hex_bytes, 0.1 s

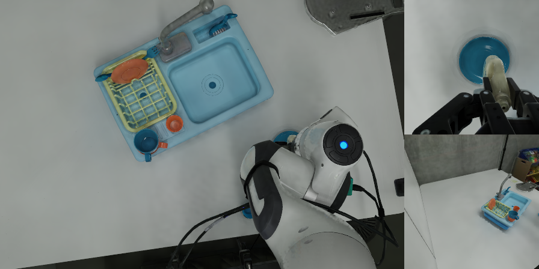R 226 1034 42, -1 100 2, -100 -1 0, 25. Camera 1154, 0 100 7, 100 0 0

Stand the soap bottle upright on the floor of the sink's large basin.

8008008007FC7F77FFFFF
